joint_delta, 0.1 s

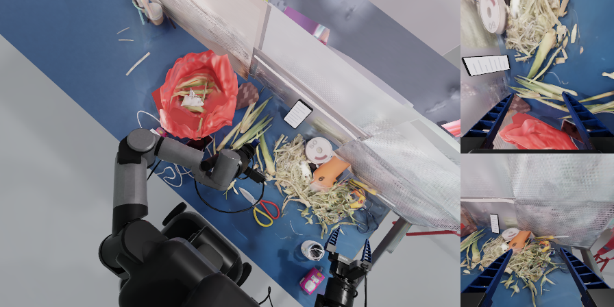R joints 11 -17 -25 -121 112 -47 47, 432 -320 223, 92 26 -28, 27 -96 -2, 102. L joints -53 57 -60 -116 -143 -73 -72, 439 155 129, 49 -6 -87, -87 1 -49, 101. Camera 261 118 1230, 11 8 -99, 65 -76 1

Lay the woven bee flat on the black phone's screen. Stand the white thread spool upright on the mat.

L436476377469472512617501
